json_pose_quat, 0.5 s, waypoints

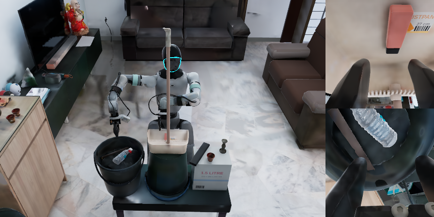R 265 -365 846, 42 2 -91, 91 6 42, 51. L 223 -74 824, 49 -6 -87, 15 99 1, 44. Camera 1514 -216 1900, -81 8 -58, 10 99 0
{"right": {"position": [0.265, -0.365, 0.846], "rotation": [0.148, 0.670, 0.711, 0.155], "gripper": 0.051}, "left": {"position": [0.223, -0.074, 0.824], "rotation": [0.255, 0.076, 0.964, -0.013], "gripper": 0.044}}

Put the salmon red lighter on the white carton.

{"right": {"position": [0.264, -0.365, 0.846], "gripper": 0.052}, "left": {"position": [0.208, -0.055, 0.811], "rotation": [0.258, 0.068, 0.964, -0.011], "gripper": 0.050}}
